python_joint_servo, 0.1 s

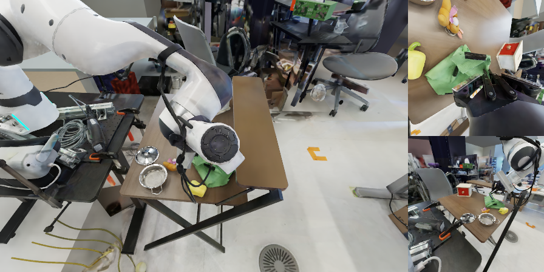R joints -18 67 2 -56 37 101 -35, 712 -52 110, -8 67 -74, -3 74 68, 8. Camera 734 -503 613, -7 69 -72, 99 11 0
arm.servo_j([-0.312, 1.164, 0.030, -0.982, 0.648, 1.763, -0.615])
arm.gripper.move(0.008)

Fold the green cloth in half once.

arm.servo_j([-0.268, 0.935, 0.026, -1.298, 0.650, 1.824, -0.659])
arm.gripper.move(0.000)
